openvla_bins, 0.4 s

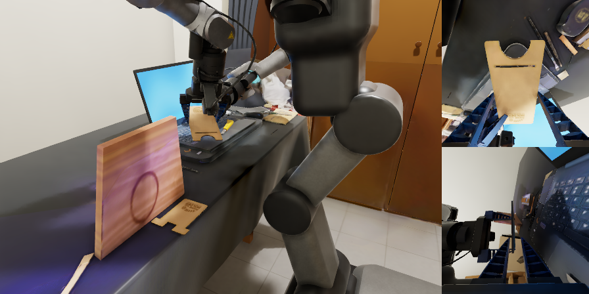R -41 -114 996, -45 51 -73, -10 79 61, 24. L -57 -88 936, -11 79 60, -97 5 -24, 88. Camera 402, 0 -92 -38

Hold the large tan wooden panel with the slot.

128 129 127 128 129 128 56 128 128 128 128 128 128 192
